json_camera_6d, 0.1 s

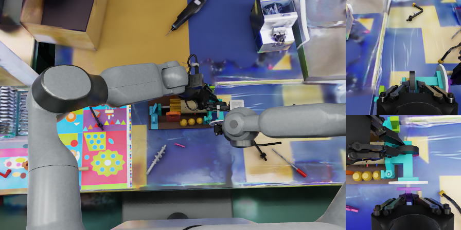R 179 56 1090, -3 10 99, 100 -3 3, 12. L 164 -42 1094, 61 21 76, 2 96 -28, 18. Camera 1135, 0 -26 -96
{"right": {"position": [0.179, 0.056, 1.090], "rotation": [-0.033, -0.995, 0.098, 0.999, -0.030, 0.032], "gripper": 0.012}, "left": {"position": [0.164, -0.042, 1.094], "rotation": [0.789, -0.186, -0.586, 0.020, 0.960, -0.279], "gripper": 0.018}}

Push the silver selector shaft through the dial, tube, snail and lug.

{"right": {"position": [0.178, 0.049, 1.093], "rotation": [-0.034, -0.996, 0.085, 0.999, -0.031, 0.032], "gripper": 0.000}, "left": {"position": [0.163, -0.042, 1.094], "rotation": [0.790, -0.186, -0.584, 0.020, 0.960, -0.279], "gripper": 0.018}}
